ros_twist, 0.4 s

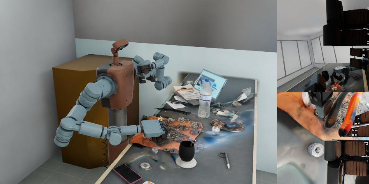R 394 -328 79, -14 38 -91, -99 -14 10, 38, tips -69 -72 108, -81 -126 117, -54 -128 111, -14 -82 62, 5 -92 52. L 274 -66 332, 86 -51 3, -50 -83 22, 78, tips -75 66 113, -90 156 115, -66 167 113, -12 82 61, 8 92 54. Base. Head -6 49. Camera 763 -1672 850, -32 88 -34, 94 34 0

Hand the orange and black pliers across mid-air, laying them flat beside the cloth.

right_twist: {linear: {x: -0.104, y: -0.224, z: -0.015}, angular: {x: -0.60, y: -0.39, z: -0.02}}
right_gripper: {position: 0.019}
right_thumb: {thumb_x: 0.000, thumb_y: 0.000, thumb_z: 0.000}
right_index: {index_x: 0.000, index_y: 0.000, index_z: 0.000}
right_middle: {middle_x: 0.000, middle_y: 0.000, middle_z: 0.000}
right_ring: {ring_x: 0.000, ring_y: 0.000, ring_z: 0.000}
right_little: {little_x: 0.000, little_y: 0.000, little_z: 0.000}
left_twist: {linear: {x: 0.000, y: 0.000, z: 0.001}, angular: {x: 0.00, y: 0.00, z: 0.00}}
left_gripper: {position: 0.081}
left_thumb: {thumb_x: 0.000, thumb_y: 0.000, thumb_z: 0.000}
left_index: {index_x: 0.000, index_y: 0.000, index_z: 0.000}
left_middle: {middle_x: 0.000, middle_y: 0.000, middle_z: 0.000}
left_ring: {ring_x: 0.000, ring_y: 0.000, ring_z: 0.000}
left_little: {little_x: 0.000, little_y: 0.000, little_z: 0.000}
cmd_vel: {linear: {x: 0.000, y: 0.000}, angular: {z: -0.003}}
head: {pan: 0.00, tilt: 0.00}
